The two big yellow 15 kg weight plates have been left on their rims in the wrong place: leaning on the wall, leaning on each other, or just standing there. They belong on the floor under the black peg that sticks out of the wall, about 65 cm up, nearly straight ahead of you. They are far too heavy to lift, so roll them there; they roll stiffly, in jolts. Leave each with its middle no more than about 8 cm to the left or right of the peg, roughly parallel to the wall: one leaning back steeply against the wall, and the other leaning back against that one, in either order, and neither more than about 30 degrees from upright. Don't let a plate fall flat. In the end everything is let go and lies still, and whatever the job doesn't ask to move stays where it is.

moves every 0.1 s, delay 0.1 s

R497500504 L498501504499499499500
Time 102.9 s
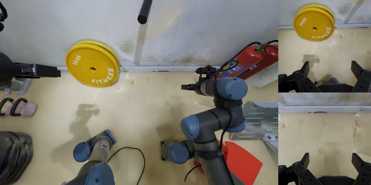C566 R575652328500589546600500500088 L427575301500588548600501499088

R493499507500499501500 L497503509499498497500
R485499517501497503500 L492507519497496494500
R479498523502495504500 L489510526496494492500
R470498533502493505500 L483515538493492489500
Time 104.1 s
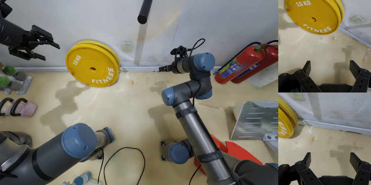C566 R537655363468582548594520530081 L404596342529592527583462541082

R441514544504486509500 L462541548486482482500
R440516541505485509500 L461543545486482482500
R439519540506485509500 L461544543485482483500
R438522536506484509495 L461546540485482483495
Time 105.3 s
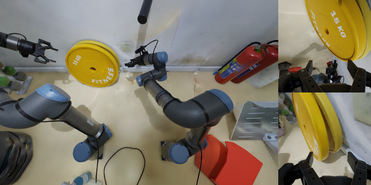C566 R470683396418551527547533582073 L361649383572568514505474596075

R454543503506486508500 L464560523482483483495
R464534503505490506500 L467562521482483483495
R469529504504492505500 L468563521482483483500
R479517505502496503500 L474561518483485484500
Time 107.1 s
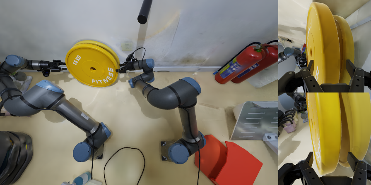C566 R447703398409539514527530591073 L345697399589540522466525590070

R486508499 L514506502499501500500
R488506501 L513505502
R489505501 L511504502
R493502500 L508503500
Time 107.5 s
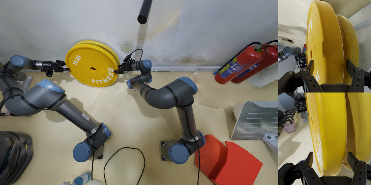C566 R443705397409539514527532591073 L349699399589541521467527590070

R494501498 L506500499
R497499496 L503498497
R498498495 L502498496
R500498496 L501498497
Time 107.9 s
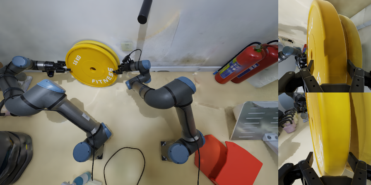C566 R441706397409539514527532591073 L351700399589540521467527590070

R500497497501500500500 L500499497501500500500
R500498497502500500495 L499499498
R500498497502500500495 L499499497502500500500
R500498497502500500495 L499498496
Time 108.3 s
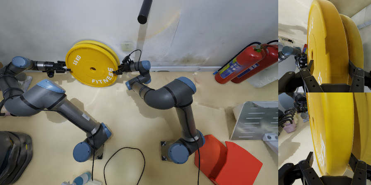C566 R441706396409539514527531591071 L352699398589540521467526591070

R500498497 L499498495502500500500
R500498496 L498498495
R500497496502500500500 L498498495502500501500
R500497495 L498498495
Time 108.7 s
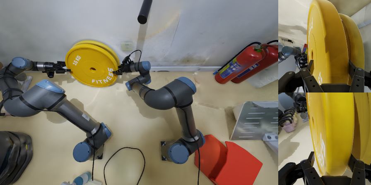C566 R441706395409539515528529592068 L351699398589540522467524591070

R500497495503499500500 L498498494502500500500
R500497495 L498498494502500500495
R500497495503499500500 L498498494503501500495
R500497494503500500495 L498498493503501500494
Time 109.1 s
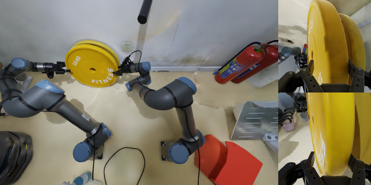C566 R441706394409539516528527592068 L351699396589539523466521592068

R501497494503500500495 L500498493
R501497493503500501495 L500498493502500500500
R499497492503499501500 L499498493503500500500
R499497492504499500500 L499498492504501500500
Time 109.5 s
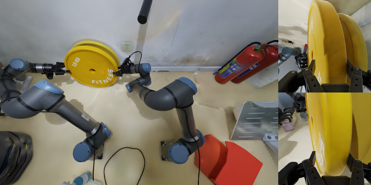C566 R442705393409538518528523593063 L351699394589539524467519593065

R499497492504499500500 L498498492504501500500
R500497491504499500495 L498498491504501500494
R500497491505499500495 L498498491505501500494
R500497490505500500493 L498498490505501500492
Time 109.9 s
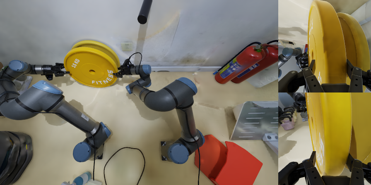C566 R442705391409537519528519594060 L350698392589537525468514594062

R499497489506500500500 L499498489505501500500
R499498488506500500500 L500498488505501500500
R497498488506499500500 L501499488506502499500
R496499488506499500500 L502500488506502499500
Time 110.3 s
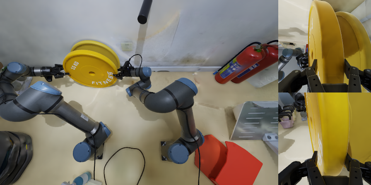C566 R442705387409536522528512595056 L350698388590535526469508595056

R496499488506499500500 L502500488506502500500
R497499490506500500500 L502500488506501500500
R498499491506500500500 L501500489506501500500
R499499493505500500500 L500500493505501500500
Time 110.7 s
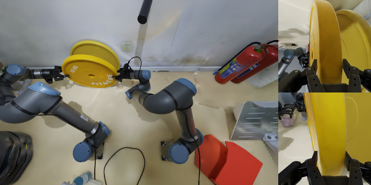C566 R441705384409534524527505596056 L351698383591533527472501596057

R500499493504500500500 L500500494503501500500
R504497495 L499494497502501504506
R507496495 L499489498501501506506
R515493495500500500507 L502477499500503514512
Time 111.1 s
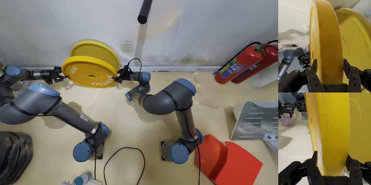C566 R441705381409533526527501596056 L351697382590534527473496596059

R520492494500500500507 L506470500499504519506
R522491494500500500510 L510463499499504524496
R519492494 L513464499499504523492
R512494496 L513474498499503517485
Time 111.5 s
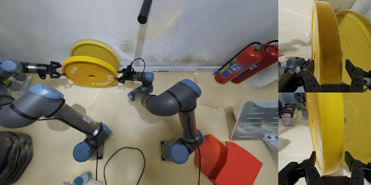C566 R447703380409533526528501596064 L353687382581555522479492597063

R505497498 L511483499499502512494
L505493500500500506460
L503496500500500503460
L500499500500500500460
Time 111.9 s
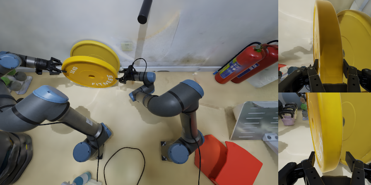C566 R449702379409533526528501596066 L356681381573566520482490598050

L500499500500500500460
L500499500500500500460
L500499500500500500460
hold
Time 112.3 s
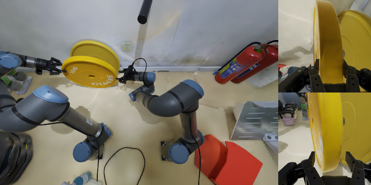C566 R449702379409533526528501596066 L356681381573566520482490598048

hold
R504498497 L502498500
R508497495 L504496500500500501490
R518492491 L508494500500500502490
R525489490 L511492500501500503490
R538482488501500499500 L513491500501501504490
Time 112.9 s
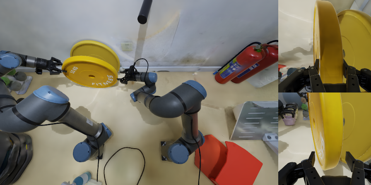C566 R454700377409533526528501596066 L357680381571567520482490598048

R545479489502500497500 L513491501501501504490
R556472490503501493500 L515490501501501504490
R561469492504502490500 L517489501501500504490
R566466494505502488500 L520488501501500504490
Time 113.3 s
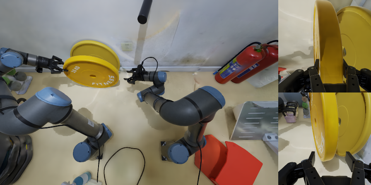C566 R471692373411537527528497596066 L362677381568570520483489598048

R565466496506502487500 L521488501500500505490
R565466498505501486500 L523488501500500506490
R565466500504501486500 L525487500501500506490
R565465502503499486500 L527487500501500507490
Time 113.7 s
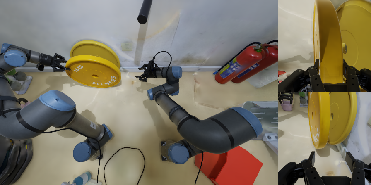C566 R495680372419550531528486595066 L369673381563575520484487598048

R565464504503499486500 L529488500501500507490
R564464505502498487495 L530488500500500508490
R565465507502497488495 L532489500501501508490
R564465509501496490495 L533490500500501508490
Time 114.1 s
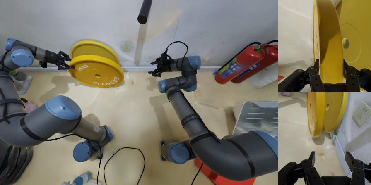C566 R519667374428562532523479595064 L379668382556580520486485598048

R564465510500496491500 L534491500501501509490
R558468513499497493500 L531493500500500508490
R553473514499497494500 L528494500501500508490
R541481517500497497500 L522496500500500506490
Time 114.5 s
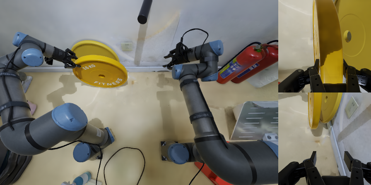C566 R541655378434570529517476596061 L392665382548586520488484598048

R533486518 L520497500500500506490
R516496518 L516498500500500505490
R506501515 L514499500501500505490
R499504508 L511498500501500504490
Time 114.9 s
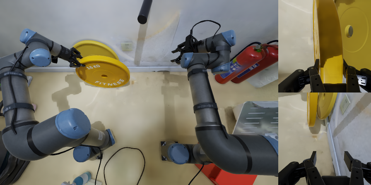C566 R552650384435571527514476596061 L400663382542589520490483598048

R500501504 L509498501500500504490
L513496501500500503490
L516495501500501503490
L517495500501501503490
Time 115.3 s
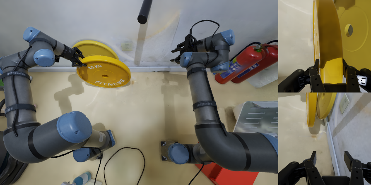C566 R552651385435571527514476596061 L403663382537591520490483598048

L518495500500501503490
L520494500500501504490
L522494500500500504490
L524494500501501505490
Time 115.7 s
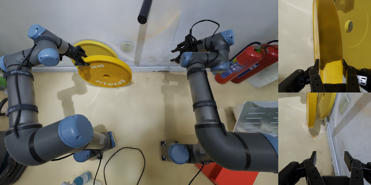C566 R552651385435571527514476596061 L409661382533592520491482598048

L526494500501500505490
L530494500500501506490
L532494500500501507490
L536495500500501508490
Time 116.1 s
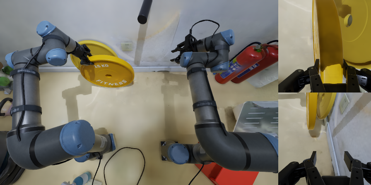C566 R552651385435571527514476596061 L418658382526594520493481598048

L538496500500501509490
L541497500500501509490
L541498500500501509490
L536500500500500508490
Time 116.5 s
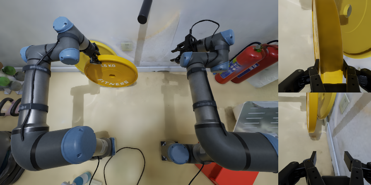C566 R552651385435571527514476596061 L432656382516597520496480598048

L533501501500500508490
L528502501500500507490
L526503501500500507490
L521503501500500506490
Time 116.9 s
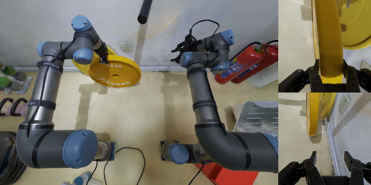C566 R552651385435571527514476596061 L445656382507598520498480598048

L518503501500500506490
L513503501500500504490
L509503501500500504490
L503502501
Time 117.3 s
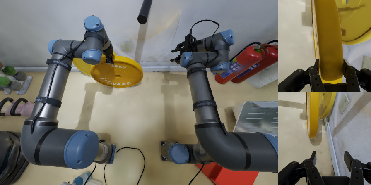C566 R552651385435571527514476596061 L452657382502598520500480598048

L500502501
L500501501
hold
hold
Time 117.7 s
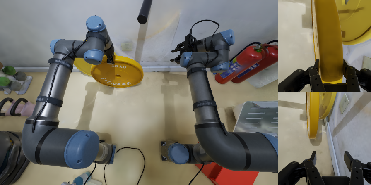C566 R552651385435571527514476596061 L453657382500598520500480598048

hold
hold
L500501500500500500526
L500501500500500500526
L500501500500500500526
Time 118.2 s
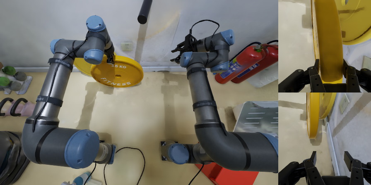C566 R552651385435571527514476596061 L453657382500598520500480598051

L500501500500500500519
L500501500500500500506
hold
hold
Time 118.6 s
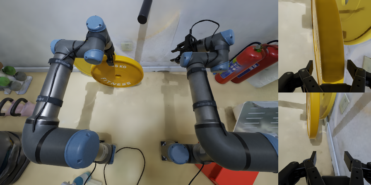C566 R552651385435571527514476596061 L453657382500598520500480598074

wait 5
L500495499
L500490498
L497478495
L495470494
L481463492500500497500
L468462491500499495500
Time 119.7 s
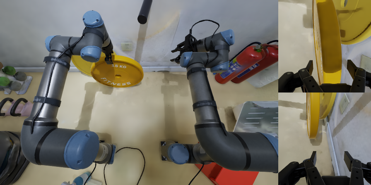C566 R552651385435571527514476596061 L451650380500598520500480598074

L448470492500497490500
L437479495501496487500
L429493499500494482500
L429501502500494480500
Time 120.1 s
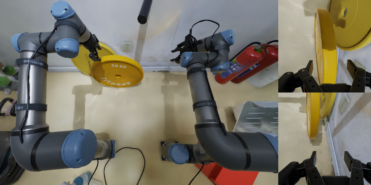C566 R552651385435571527514476596061 L433640378512597520494480598074

L430509505500493478500
L430512507501493477500
L432517509500492475494
L432521511500492474494
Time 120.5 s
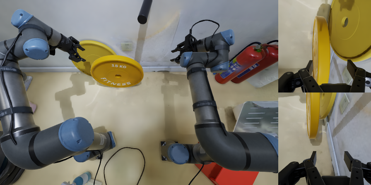C566 R552651385435571527514476596061 L407643379537590523480483597074

L434526514500492474492
L435528515500492475500
L438531518500492475500
L439531519500492476500
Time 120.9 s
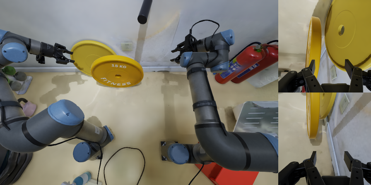C566 R552651385435571527514476596061 L383653384561574528466492594065

L441535522500493477500
L442538523500493478500
L446542525501494480500
L448544526501494481500
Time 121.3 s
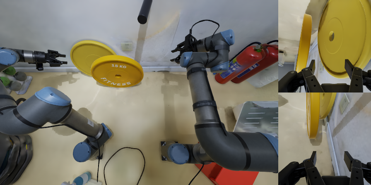C566 R552651385435571527514476596061 L362666392577553535457503590065

L455547530500496486500
L459550532500497489500
L474550533500498495500
L484548532
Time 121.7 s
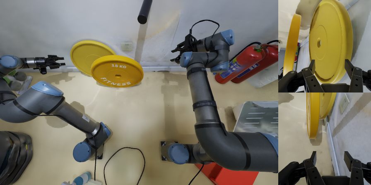C566 R552651385435571527514476596061 L346684402583539539454510588065

L502537527
L512528522
L516516514
L513511509
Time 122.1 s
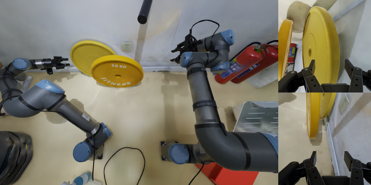C566 R552651385435571527514476596061 L346696411583539540453510588065

L507504504
L503501501
hold
hold
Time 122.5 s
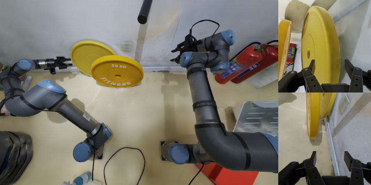C566 R552651385435571527514476596061 L349699413583538540453510588065

L502500501500500500495
L504500501500500500495
L507502503
L509503504
L511504506
